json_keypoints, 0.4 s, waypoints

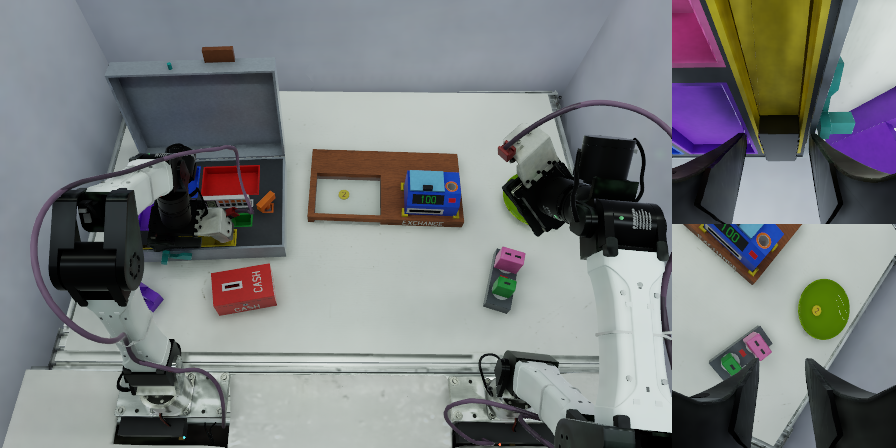R 263 -309 296, 69 20 -69, 57 -75 35, 36. L 311 374 62, -1 18 -98, -100 -5 0, 50. Camera -166 6 976, 49 0 -87, 1 -100 0
{"right": {"points": [180.1, -333.0, 379.3, 247.5, -288.1, 286.4, 279.2, -330.0, 306.2]}, "left": {"points": [312.1, 352.4, 179.8, 276.1, 372.1, 61.7, 346.1, 375.5, 61.7]}}

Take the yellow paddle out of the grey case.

{"right": {"points": [180.6, -333.2, 379.3, 247.8, -288.1, 286.2, 280.0, -330.6, 306.3]}, "left": {"points": [310.2, 353.8, 195.7, 290.8, 373.2, 77.5, 326.9, 375.4, 77.4]}}
